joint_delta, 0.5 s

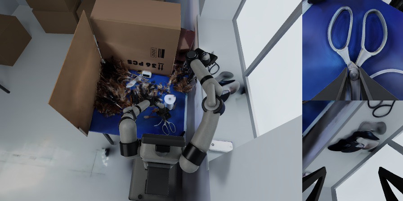R joints -112 22 -92 -59 16 68 -82, 512 -263 520, 12 -38 -92, 70 -63 35, 89. L joints -31 8 -52 -53 -26 -34 -79, 348 -52 24, -52 -31 -80, -52 86 1, 20. Camera -194 48 1392, 46 2 -89, 7 -100 1

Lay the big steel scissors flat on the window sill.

L425599430315632607470480
